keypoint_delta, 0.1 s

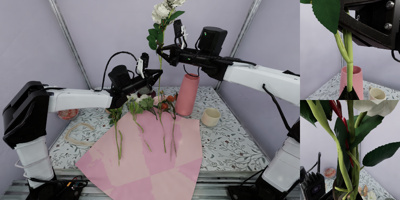R 39 140 486, -91 -6 41, 41 3 91, 9. L 44 232 477, 87 -22 44, 45 1 -89, 2. Camera 579, -1 64 77, 100 1 0

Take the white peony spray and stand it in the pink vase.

R501499500504500509497499492 L500500500498500503502501495
